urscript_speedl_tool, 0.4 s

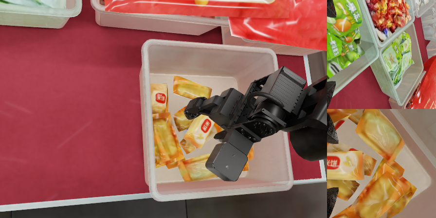R 315 655 119, 0 100 0, -85 0 53, 68. L -351 476 89, 38 57 73, 89 -1 -46, 92. Camera 699, 32 92 21, 95 -33 0

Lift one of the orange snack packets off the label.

speedl(in_tool([0.000, -0.001, 0.006, 0.00, 0.00, 0.00]), a=5) # right
rq_move(68) # right
speedl(in_tool([0.000, 0.000, 0.000, 0.00, 0.00, 0.00]), a=5) # left
rq_move(0) # left
